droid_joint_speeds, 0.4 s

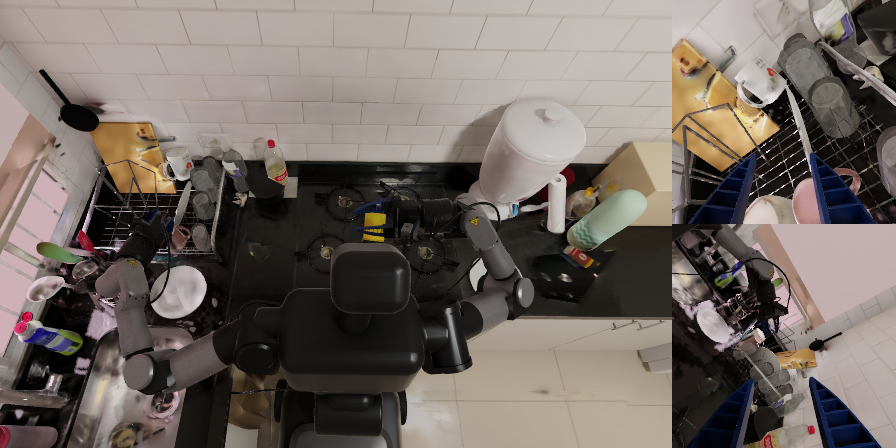R joints -36 -59 -8 -126 50 -61 -2, 278 -28 422, -2 99 -11, 52 10 85, 46. L joints 27 65 45 -92 -73 -43 -14, 399 590 220, 91 -5 -42, -29 -80 -53, 45. Camera -197 49 1271, 48 -2 -88, 0 -100 2

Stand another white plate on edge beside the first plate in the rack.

[0.00, 0.00, 0.00, 0.00, 0.00, 0.00, 0.00, 0.55, -0.19, -0.52, 0.19, -0.06, 0.16, -0.11, 1.10, 0.55]
